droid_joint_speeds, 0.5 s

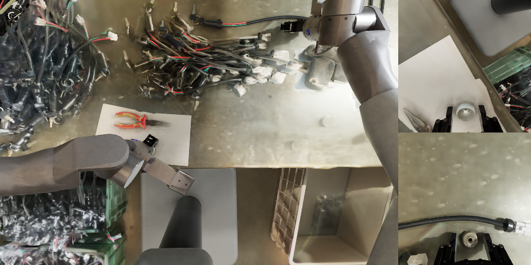R joints 78 34 -100 -44 106 45 -14, 643 -336 16, 41 0 -91, -2 -100 0, 42. L joints -91 31 117 -115 -17 47 -53, 295 81 18, 0 0 -100, -84 53 0, 40. Camera 316 -66 699, 4 1 -100, -2 -100 -1

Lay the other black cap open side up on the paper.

[0.00, 0.00, 0.01, 0.00, 0.01, 0.00, -0.02, 0.79, -0.13, 0.40, -0.16, -0.25, -0.09, -0.20, 0.04, 0.42]
